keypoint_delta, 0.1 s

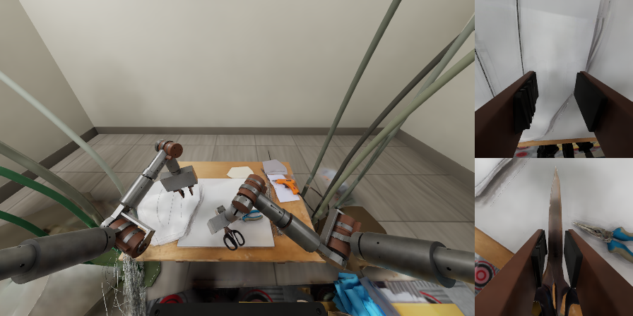R -58 616 365, -25 90 36, 83 1 56, 18. L -250 632 531, 16 99 0, 96 -15 23, 36. Base. Camera 699, 0 61 79, 100 0 0

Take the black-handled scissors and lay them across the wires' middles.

R500500500515500510485500490 L532495488498499495509498490 B500500500
